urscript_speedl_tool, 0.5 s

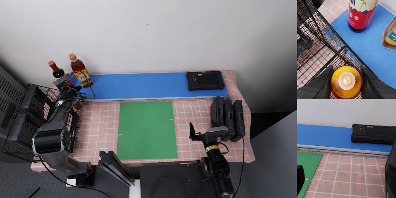R 243 801 336, -12 25 96, 99 -3 13, 100. L -451 794 506, -43 78 45, 73 1 68, 31. Camera 965, -2 86 51, 100 2 0

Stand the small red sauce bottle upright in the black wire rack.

speedl(in_tool([0.000, 0.000, 0.000, 0.00, 0.00, 0.00]), a=5) # right
rq_move(0) # right
speedl(in_tool([0.000, 0.002, 0.001, 0.00, 0.00, 0.00]), a=5) # left
rq_move(255) # left
